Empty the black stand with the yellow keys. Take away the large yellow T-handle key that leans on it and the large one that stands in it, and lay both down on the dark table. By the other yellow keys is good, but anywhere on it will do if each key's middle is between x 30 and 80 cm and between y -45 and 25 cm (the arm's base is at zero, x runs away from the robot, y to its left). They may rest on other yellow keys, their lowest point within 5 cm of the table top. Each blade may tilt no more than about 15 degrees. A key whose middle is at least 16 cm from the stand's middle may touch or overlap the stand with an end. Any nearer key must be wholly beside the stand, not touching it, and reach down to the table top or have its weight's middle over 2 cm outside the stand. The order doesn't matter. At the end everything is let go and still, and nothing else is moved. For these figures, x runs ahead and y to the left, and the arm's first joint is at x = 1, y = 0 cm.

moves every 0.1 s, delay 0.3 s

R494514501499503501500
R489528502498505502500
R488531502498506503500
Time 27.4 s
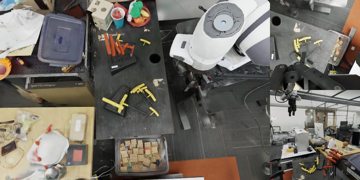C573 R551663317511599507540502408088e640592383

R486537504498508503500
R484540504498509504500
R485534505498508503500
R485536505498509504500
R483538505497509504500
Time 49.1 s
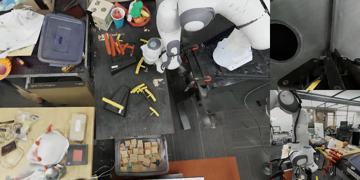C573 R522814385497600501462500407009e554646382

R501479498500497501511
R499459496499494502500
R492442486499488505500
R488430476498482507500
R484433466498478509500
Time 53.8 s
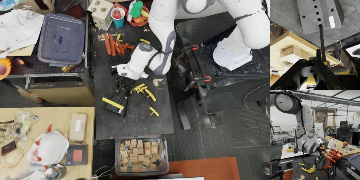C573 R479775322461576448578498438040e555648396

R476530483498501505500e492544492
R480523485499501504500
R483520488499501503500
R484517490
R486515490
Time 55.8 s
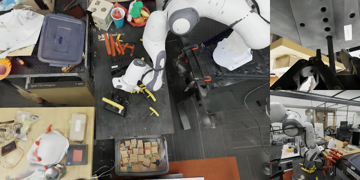C573 R468796311456571445578499437040e549676392

R501499500500500500460
R501499500500500500460
R501499500500500500463
R501499500500500500473
R501499500500500500484
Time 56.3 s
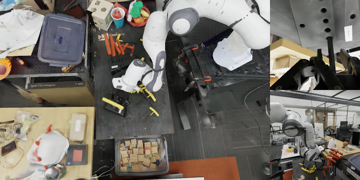C573 R468796311456571445578500437032e549676392

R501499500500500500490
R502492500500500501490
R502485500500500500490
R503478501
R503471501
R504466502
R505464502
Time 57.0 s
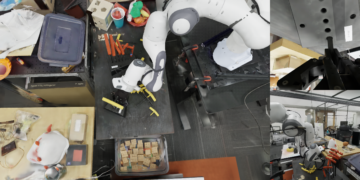C573 R468796311456571445578500437010e549676392

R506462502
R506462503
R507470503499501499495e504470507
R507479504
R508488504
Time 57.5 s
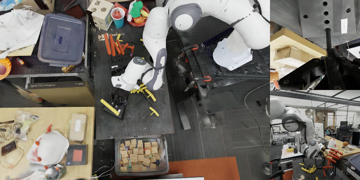C573 R467788311456571445579501438002e550669392

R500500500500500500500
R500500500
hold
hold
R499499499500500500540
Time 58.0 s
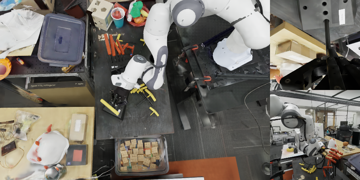C573 R467783311455570445578500437000e550664393

R499499499500500500540
R497507497500500500537
R495515495500500500527
R492523493500500499518
R489526491500500500509
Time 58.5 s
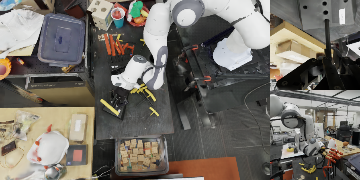C573 R467783310455570445578500438017e550665393

R488525491
R488522491
R489518492
R490515493
R490513494
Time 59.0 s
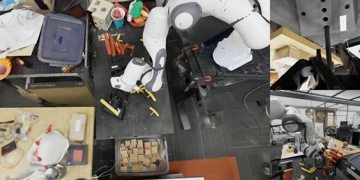C573 R466789309456571445578499438040e550670392

R491512495
R491512495
R492512495
R493509495
R494507496
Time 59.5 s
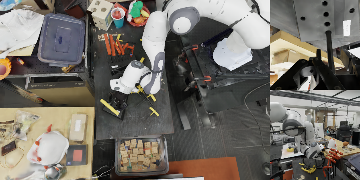C573 R465793307456571445578499437040e549676391

R495504497
R496503497
R497503497
R497503497
R498503498
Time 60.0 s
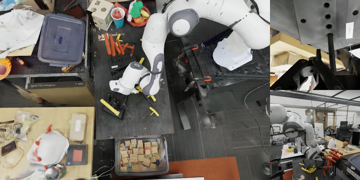C573 R464795307456571445578499437040e549678390

R498502499
hold
hold
hold
hold
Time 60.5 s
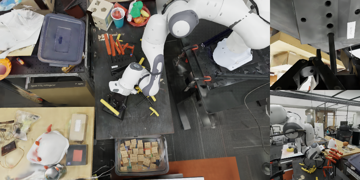C573 R463796306456571445578500438040e549679390

hold
hold
R504500503500501498460
R506500504500501498460
R506499504500500499463
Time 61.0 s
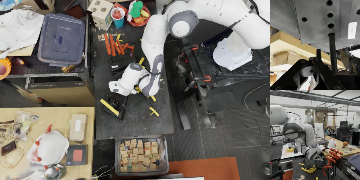C573 R463796306456570445579501438040e549680390

R506498502500500499473
R505497501499500499483
R505497502499500499491
R508496505499500499491
R511496508499500499491
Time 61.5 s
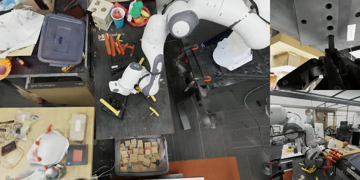C573 R463797307456571445578501438010e549680390

R511489508
R511482507
R510476506
R509469505
R509464505
